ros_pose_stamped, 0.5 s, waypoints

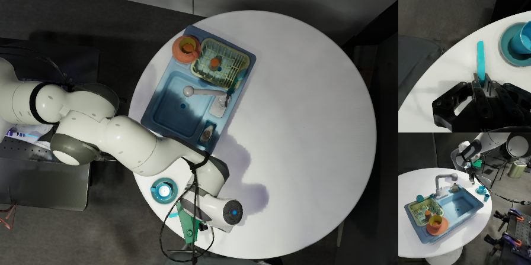R 578 -301 21, -35 -12 -93, -31 95 -1, 14. Camera 591 -130 1516, 0 7 -100, 100 7 0
pose: {position: {x: 0.5780, y: -0.3009, z: 0.0207}, orientation: {x: 0.151, y: -0.971, z: 0.032, w: 0.185}}
gripper: {position: 0.0138}

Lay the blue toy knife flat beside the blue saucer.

pose: {position: {x: 0.5753, y: -0.3000, z: 0.0217}, orientation: {x: 0.150, y: -0.970, z: 0.028, w: 0.189}}
gripper: {position: 0.0327}
